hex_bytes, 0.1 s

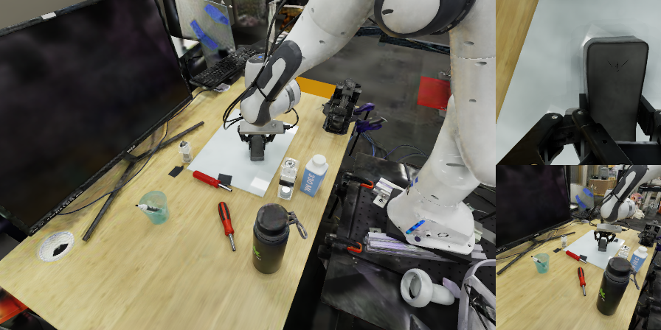R 34 684 706, 0 100 0, -100 0 2, 48. Camera 717, 0 74 67, 100 0 0

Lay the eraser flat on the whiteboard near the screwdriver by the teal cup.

80B8C97F5801801766E8A
